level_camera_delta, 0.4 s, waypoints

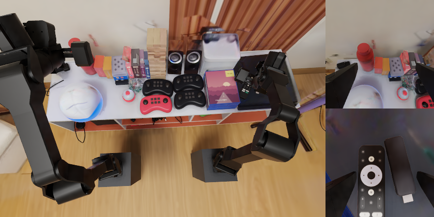R 416 729 350, 28 89 36, 86 -6 -51, 86. L -289 440 332, -1 63 78, 100 0 2, 85. Camera 810, -1 95 31, 100 1 0

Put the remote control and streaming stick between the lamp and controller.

R500500500500500500444 L500500500
